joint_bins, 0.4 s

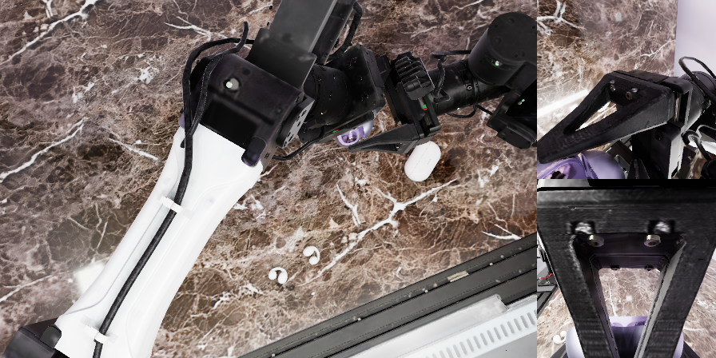R joints 38 99 38 57 -53 -2, 271 -61 180, 8 100 -4, 100 -8 -2, 64. L joints -53 128 130 -58 29 -55, 271 -87 212, -8 -69 -72, -7 -72 69, 0. Camera 135 98 757, 18 -7 -98, -37 -93 0

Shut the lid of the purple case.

128 127 127 128 129 128 63 129 125 123 130 129 128 0
